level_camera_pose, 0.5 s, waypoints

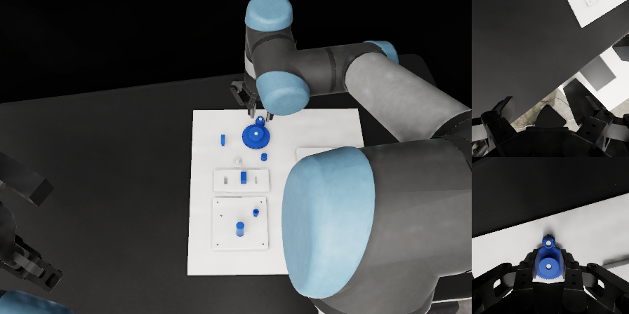R 54 833 564, 0 100 0, 96 0 -26, 28. L -270 584 164, 2 100 1, 86 -1 -50, 85. Camera 900, 0 88 48, 100 0 0
R514708391500600500596500474028 L433646291502600501586499450085

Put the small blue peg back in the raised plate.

R510709344500600500599500483028
